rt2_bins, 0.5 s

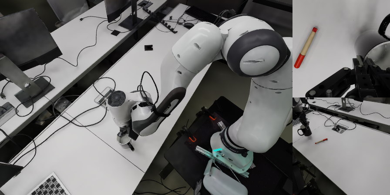R 404 350 130, -4 1 -100, -31 95 2, 6. Camera 138 455 929, 39 -35 -85, -67 -74 0

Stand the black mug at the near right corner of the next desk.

0 100 167 128 128 128 123 255
